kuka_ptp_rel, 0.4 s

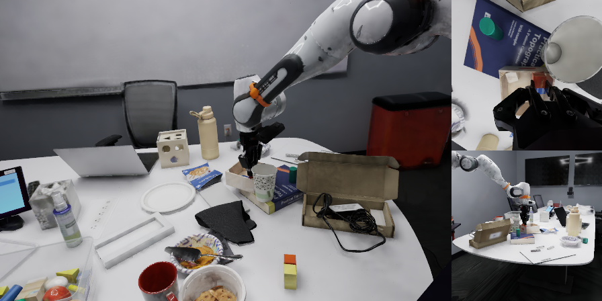R joints -3 56 8 -77 -10 132 -13, 726 38 112, -2 -1 -100, -36 93 0, 29. Camera 21 593 607, 77 -49 -41, -56 -82 -8

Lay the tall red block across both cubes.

PTP_REL {A1 -0.04, A2 -1.74, A3 0.18, A4 0.87, A5 0.38, A6 -2.53, A7 -0.21}
GRIP(0.2)
